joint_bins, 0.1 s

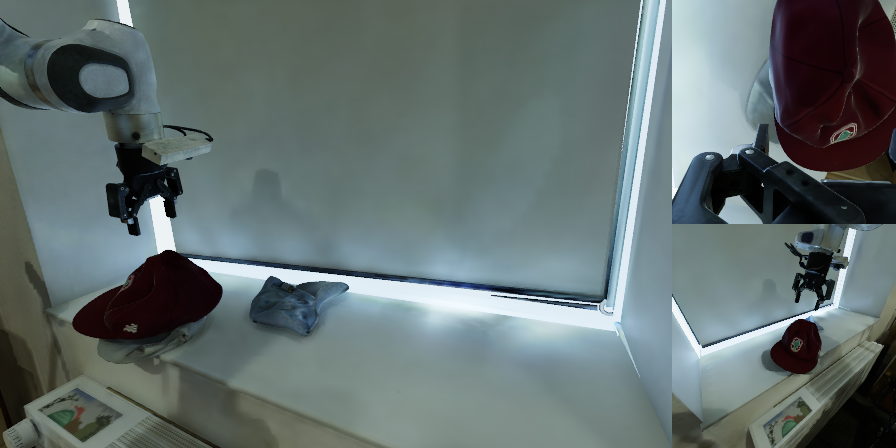R joints 8 3 -2 -127 13 140 -94, 569 86 230, 14 16 -98, -99 2 -14, 88. Camera 69 -460 362, 92 31 -23, 30 -95 -7

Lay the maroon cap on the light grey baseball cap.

done
